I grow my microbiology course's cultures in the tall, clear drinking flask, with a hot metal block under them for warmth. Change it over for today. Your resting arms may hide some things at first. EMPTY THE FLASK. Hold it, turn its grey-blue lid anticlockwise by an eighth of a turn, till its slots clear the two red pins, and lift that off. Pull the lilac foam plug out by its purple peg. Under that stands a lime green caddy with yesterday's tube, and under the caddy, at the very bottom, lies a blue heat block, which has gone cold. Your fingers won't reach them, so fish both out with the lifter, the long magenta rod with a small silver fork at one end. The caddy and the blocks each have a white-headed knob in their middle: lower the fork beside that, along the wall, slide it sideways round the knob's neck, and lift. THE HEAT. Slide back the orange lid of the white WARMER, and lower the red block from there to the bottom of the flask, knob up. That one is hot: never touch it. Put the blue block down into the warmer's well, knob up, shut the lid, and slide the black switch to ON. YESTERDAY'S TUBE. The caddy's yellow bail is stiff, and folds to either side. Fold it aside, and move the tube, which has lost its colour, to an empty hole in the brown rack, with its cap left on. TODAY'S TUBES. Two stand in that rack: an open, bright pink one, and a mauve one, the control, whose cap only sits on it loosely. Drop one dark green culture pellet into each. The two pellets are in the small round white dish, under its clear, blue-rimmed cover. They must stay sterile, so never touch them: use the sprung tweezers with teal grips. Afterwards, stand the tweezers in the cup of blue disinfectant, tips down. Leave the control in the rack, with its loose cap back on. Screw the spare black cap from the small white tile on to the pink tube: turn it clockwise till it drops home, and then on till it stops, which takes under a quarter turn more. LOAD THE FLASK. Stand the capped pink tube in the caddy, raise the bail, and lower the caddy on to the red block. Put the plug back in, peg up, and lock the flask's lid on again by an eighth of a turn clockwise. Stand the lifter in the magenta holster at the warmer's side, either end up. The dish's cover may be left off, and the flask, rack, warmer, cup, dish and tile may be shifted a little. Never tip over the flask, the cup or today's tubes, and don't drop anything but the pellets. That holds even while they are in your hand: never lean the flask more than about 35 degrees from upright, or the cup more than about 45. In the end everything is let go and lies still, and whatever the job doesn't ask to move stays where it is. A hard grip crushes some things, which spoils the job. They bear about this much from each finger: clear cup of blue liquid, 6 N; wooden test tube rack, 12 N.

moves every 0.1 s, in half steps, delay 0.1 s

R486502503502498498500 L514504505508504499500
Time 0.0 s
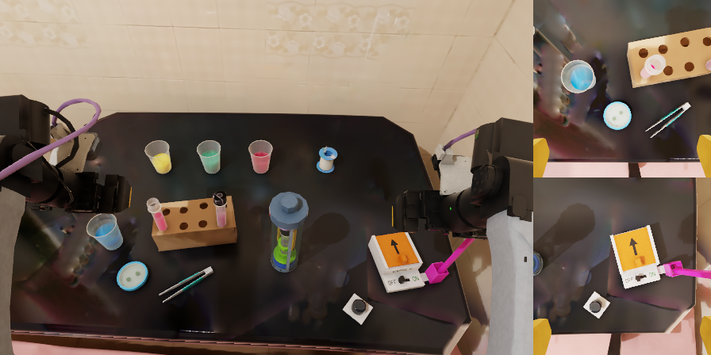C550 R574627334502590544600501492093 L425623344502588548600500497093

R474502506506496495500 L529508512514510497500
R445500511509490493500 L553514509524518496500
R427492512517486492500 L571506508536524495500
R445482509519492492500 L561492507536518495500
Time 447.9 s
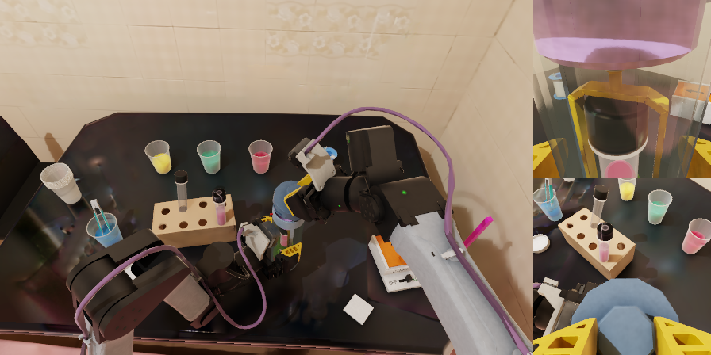C550 R514628350436560548560500580032 L516666352579500561561500421068

R502528504500488498490
R503532508498494498490
R505530512496500496490
R502520518496504496490
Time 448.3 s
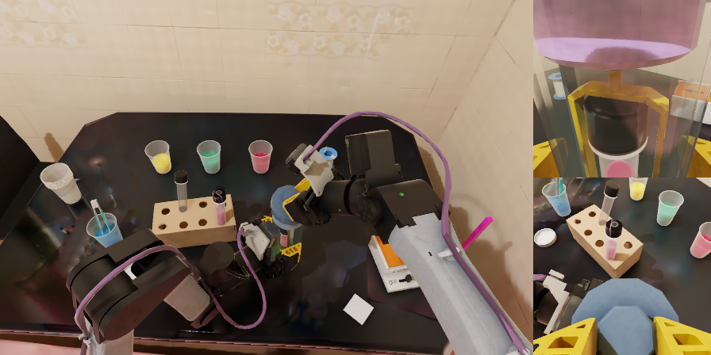C550 R514631349433560545556499583032 L516666352579500561561500421068

R498506522498504496490
R500512520493504489490
R501516516488504483490
R499520512486504479490
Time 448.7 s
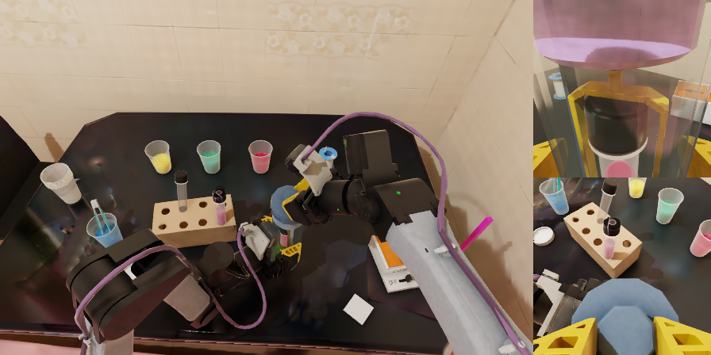C550 R514632351435562545556499583032 L515666352579500561561500421068

R499524510486502477490
R501528510488502481490
R505532510489504487490
R511532509491506491490
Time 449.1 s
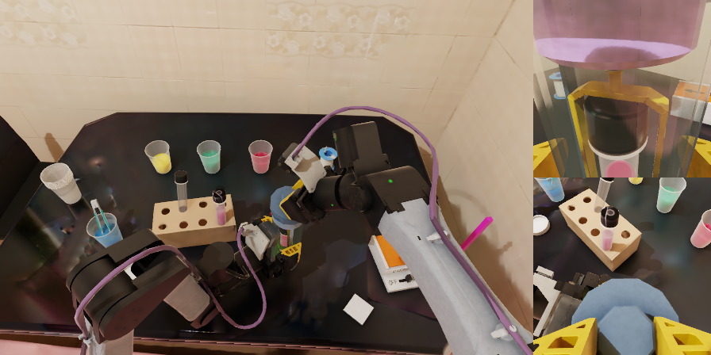C550 R513633351439567542556498583032 L515666352579500561561500421068

R517530509493508493490
R513532507491510493490
R506532503491512493490
R504526502494512495490
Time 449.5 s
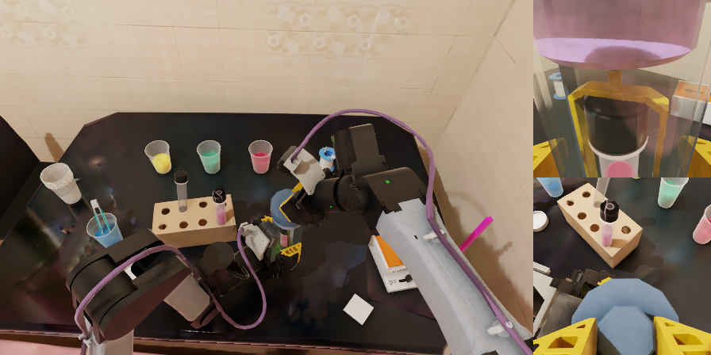C550 R513635351440568542556499583032 L515666352579500561561500421068

R504524500494510497490
R510516503494506499490
R514512505492502497490
R512512503494498497490
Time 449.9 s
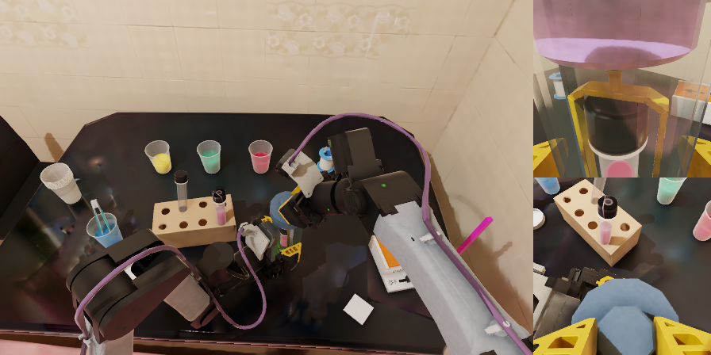C550 R513637351441569542557499582032 L515666352579500561561500421068

R506512499494494497490
R506514501494494499490
R506514501492496499490
R506514501492498499490
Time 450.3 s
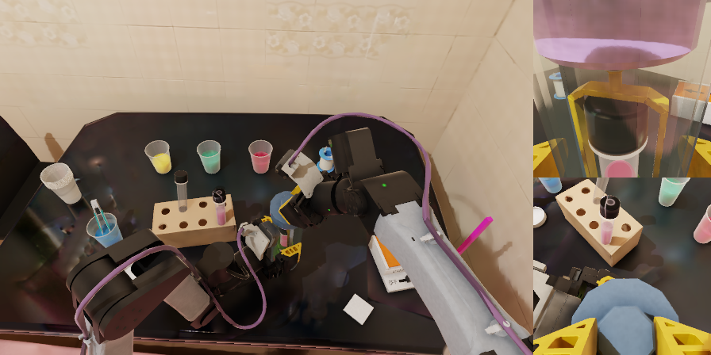C550 R513637351440568542555497584032 L515666352579500561561500421068

R506514501490500499490
R506514501490502499490
R506514501490502499490
R506514501490502499490
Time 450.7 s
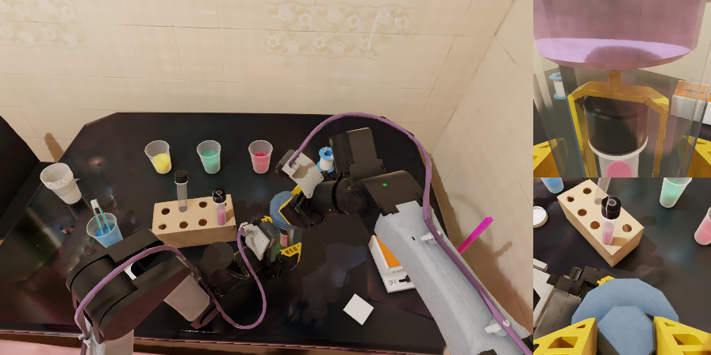C550 R513637351439568541554498584032 L515666352579500561561500421068

R506514501492502497490
R504512500494502497490
R504512500
R506512499
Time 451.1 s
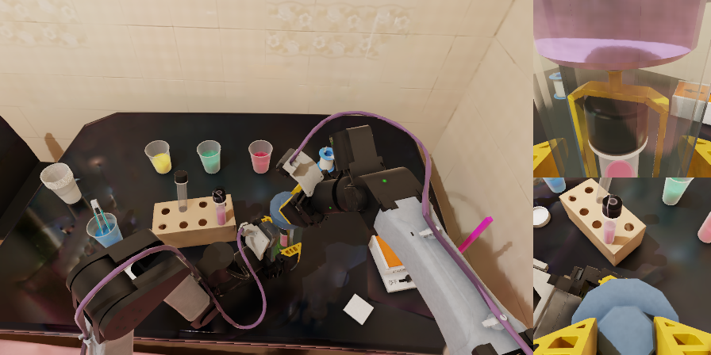C550 R513637351439569539554500584032 L515666352579500561561500421068

R504512500
R504510500
R502518498495504494490
R497524494495508494490
R497524494495510494490
R497524494495512494490
R500518496495508494490
R500512498496506496490
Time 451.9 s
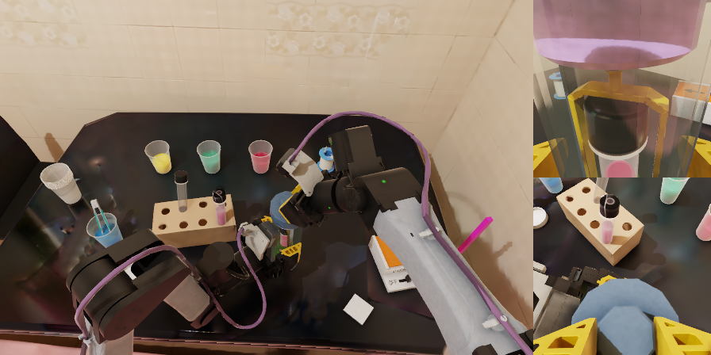C550 R513637351440569541556500583032 L515666352579500561561500421068

R500516498496512496490
R500522498496522496490
R502520500496536496490
R504520502498546496490
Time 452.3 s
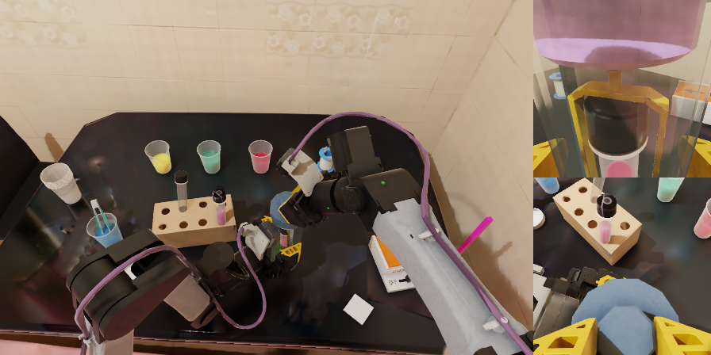C550 R513637351443570544561500580032 L515666352579500561561500421068

R506512503498554498490
R506506503498560500490
R508506503498562500490
R508506503498564500490
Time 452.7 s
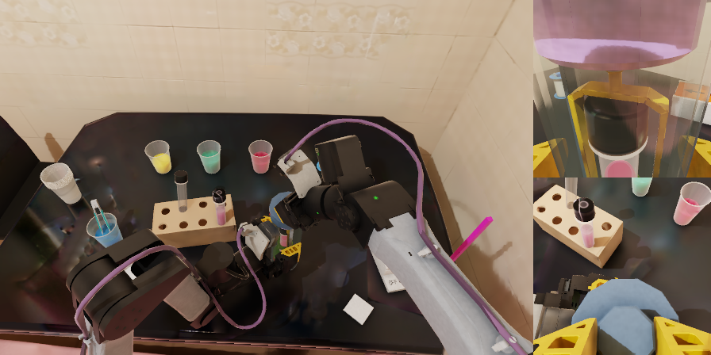C550 R513637352455571555577499563032 L515666352579500561561500421068

R510504503500564502490
R512504501500564502490
R512504499502564504490
R512506497502564502490
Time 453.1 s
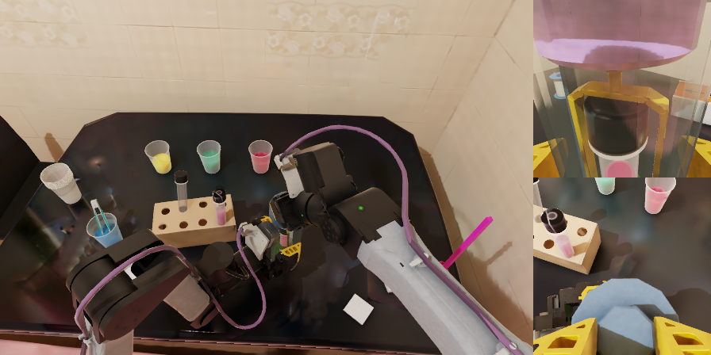C550 R513637352472571565592499540032 L515666352579500561561500421068

R508506497502556502490
R506504497500550502490
R504506498498536502490
R502506498498526502490
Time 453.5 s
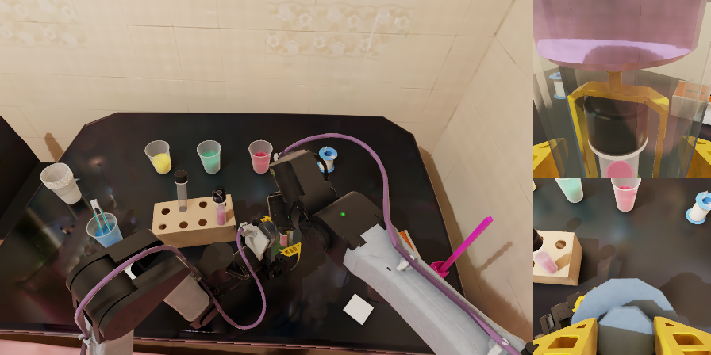C550 R513637352488571570598499519032 L515666352579500561561500421068

R502506498498516502490
R502506498500512502490
R502506498500512502490
R502506498500512502490
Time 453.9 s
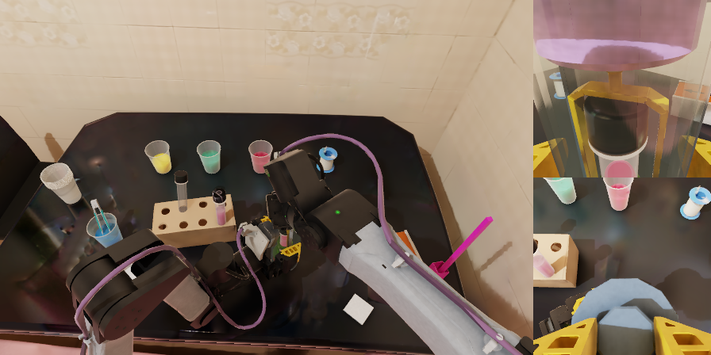C550 R513637352489571569599499517032 L515666352579500561561500421068

R502506498500512502490
R502506498500512502490
R502506498500512502490
R502506498500510502490
R502506498500510502490
R502506498500510502490
R504504500500506502529
R504504502498502500529
R504502502500502500525
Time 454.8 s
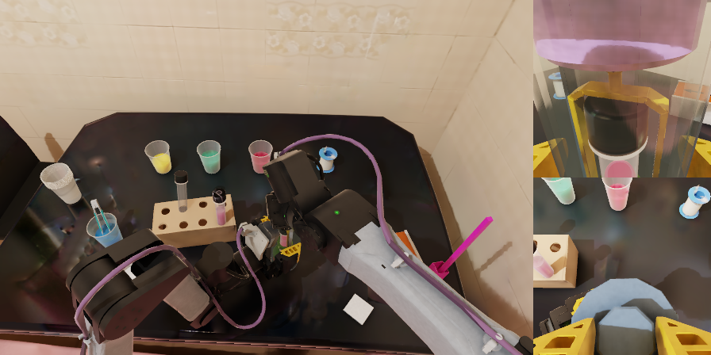C550 R513638352490572568599499516059 L515666352579500561561500421068

R504490502
R502490500
R502490500
R502490500 L500500502500498500526
R500490500 L502500502500500500526
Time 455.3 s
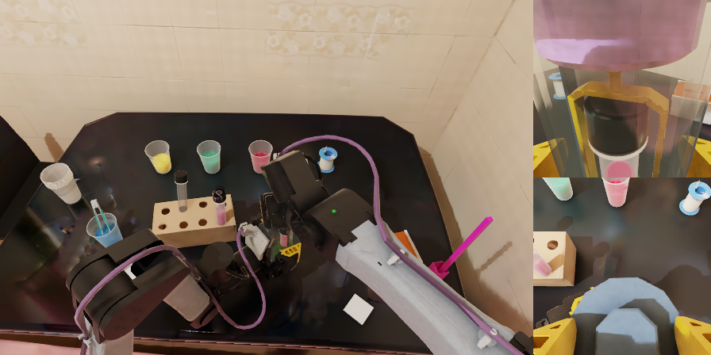C550 R513638352490572568599499516059 L515666352579501561561500421070

R500490500 L500498502500500498523
R502490500 L505468506505498486500
R500490500 L505454506506498481500
R500492500 L505452506508498481500
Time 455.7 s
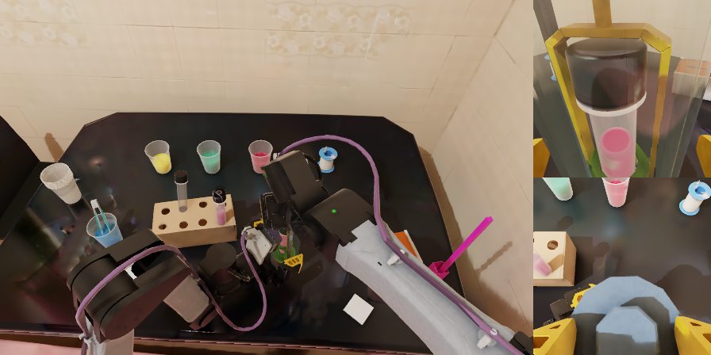C550 R513638352490572568599499516059 L515673351579510561561502421092

R501482486502500500500 L506454505508500481500
R502476474500500498500 L506456505509500483500
R509456463 L488462495507500487500
R512434453 L469472485505500492500
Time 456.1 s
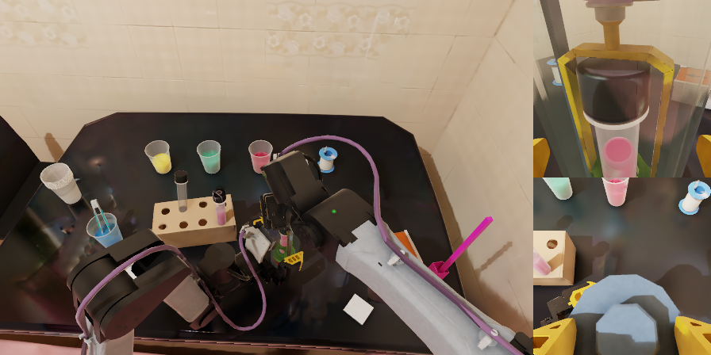C550 R514638350491573567599497516059 L515669351579505561561500421092

R510420453 L449478468
R508420459504500502500 L440474455
R509438465 L447462462506502495500
R508456477 L457460468507504493500
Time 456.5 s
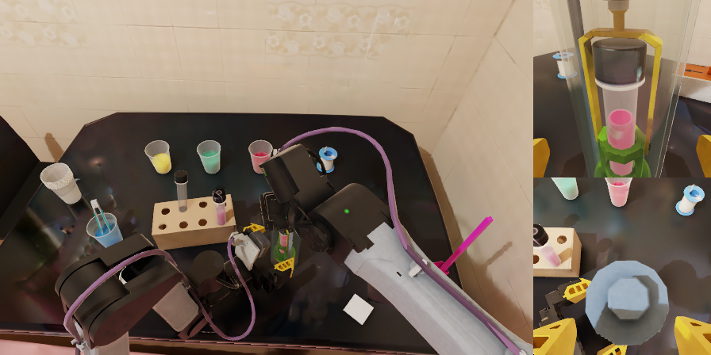C550 R514628345490573568598497518059 L507670346578507563563499422092

R507466483502502502500 L465470469506504495500
R505468490504502504500 L467482469
R501470494506502505500 L472484472
R502468496506502505500 L476482476
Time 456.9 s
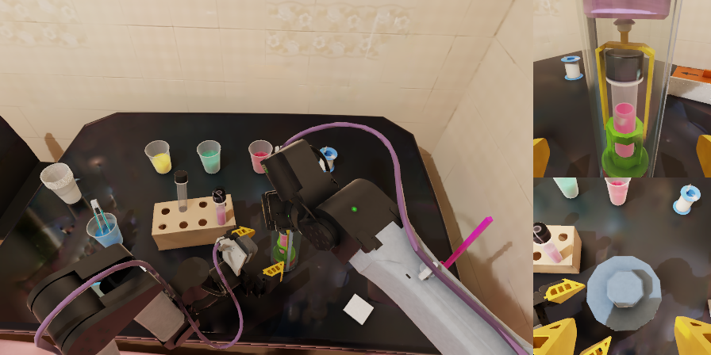C550 R515627344491574567598497517060 L502668343577506563564499423092

R500466496506502505500 L480482480504506498500
R500466496506502505500 L484476479504506498500
R500472496506502505500 L488472481506506497500
R500478496506502503500 L490476481506506497500
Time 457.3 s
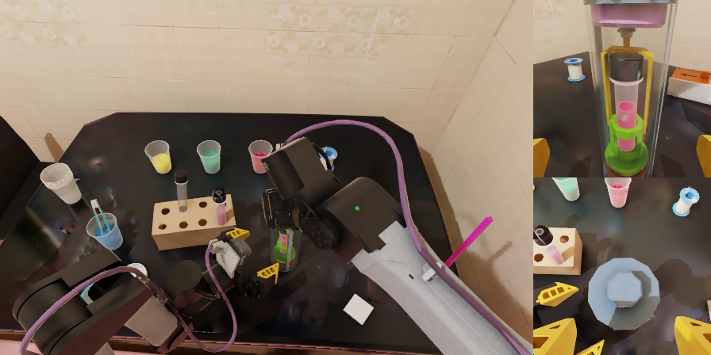C550 R515625344490573567598497517060 L500664342577502564564499423092

R500478496506502503500 L490490483
R500478496504502504500 L493502485
R502480496504502504500 L493500487
R502484498504502504500 L495502488
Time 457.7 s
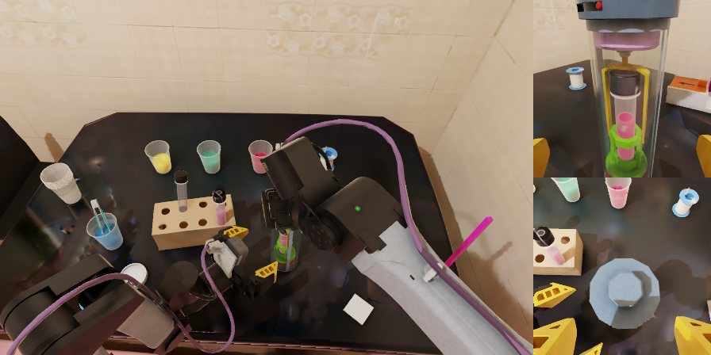C550 R514623344490572568599498517060 L500663341577500564564500423092

R502492498 L495502488
R500496498 L495504488
L495504490
L497506494
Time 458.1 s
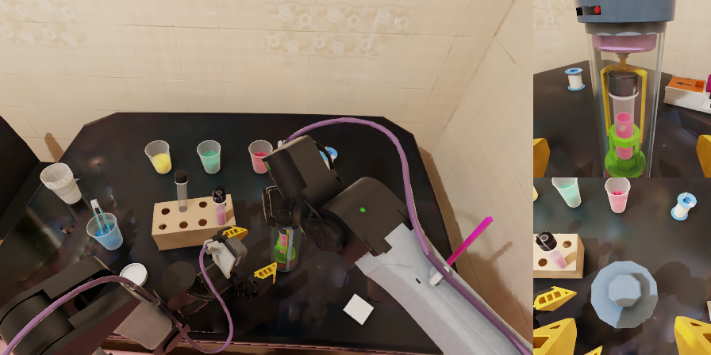C550 R515622343490571569599499516060 L499662340578501562562499422092

L500506496
hold
hold
hold
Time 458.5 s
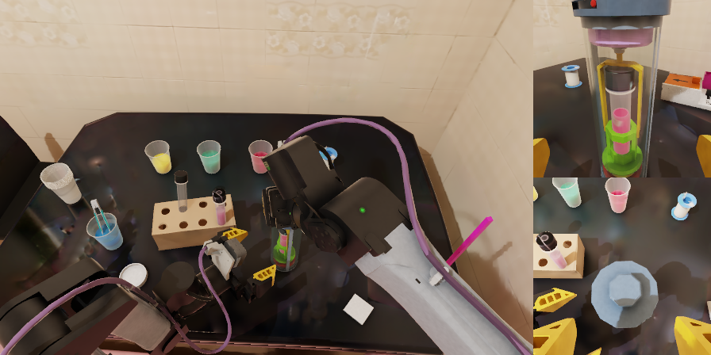C550 R515622343490571569599499516060 L499663340579502561561499421092

hold
hold
hold
hold
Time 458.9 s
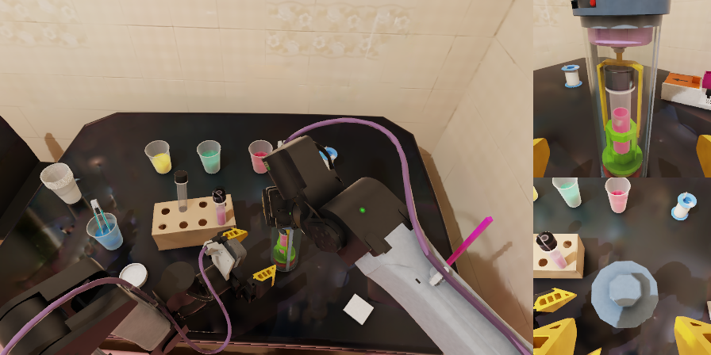C550 R515622343490571569599499516060 L499663340579502561561500421092

hold
hold
hold
hold
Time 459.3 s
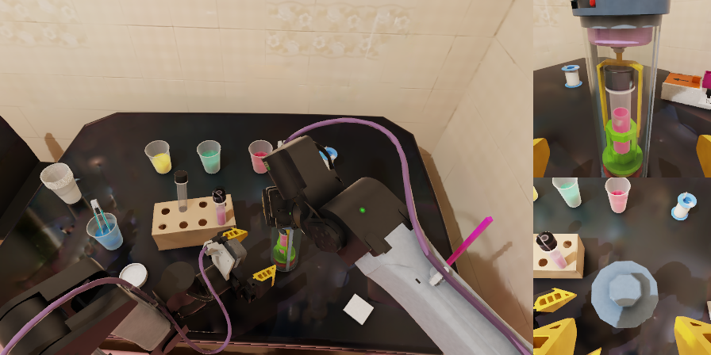C550 R515622343490571569599499516060 L499663340579502561561500421093

hold
hold
hold
hold
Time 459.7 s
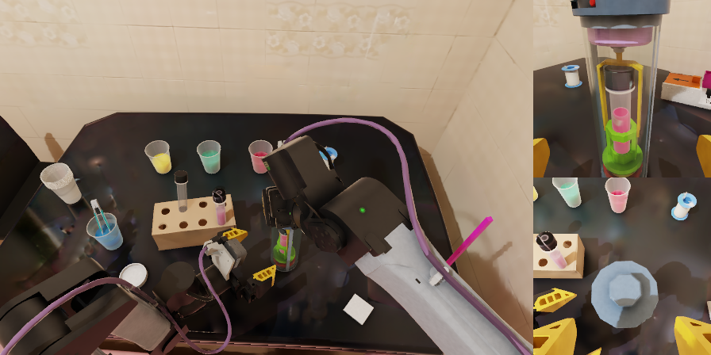C550 R515622343490571569599499516060 L499663340579502561561500421093

done
